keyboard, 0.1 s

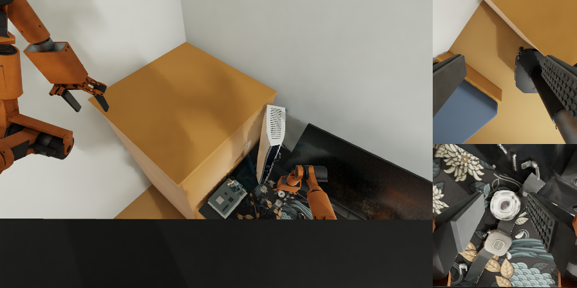R 322 1010 360, 9 99 13, 97 -6 -24, 44. L -360 439 405, 1 100 -1, 100 -1 -1, 73. Base. Camera 1039, -1 84 54, 100 1 0

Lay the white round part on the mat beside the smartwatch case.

R> f4
